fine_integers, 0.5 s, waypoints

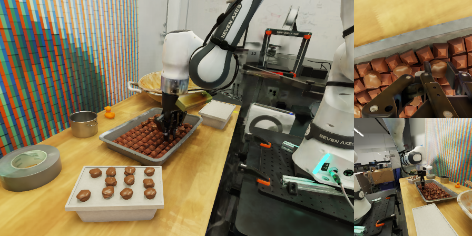R 472 121 45, 0 0 -100, 29 96 0, 22. Camera 213 680 414, 35 -83 -43, -90 -43 9
47168,12058,4547,4678,31047,-18,2220

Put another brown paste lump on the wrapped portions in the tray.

47087,12030,4545,4679,31054,-26,3590
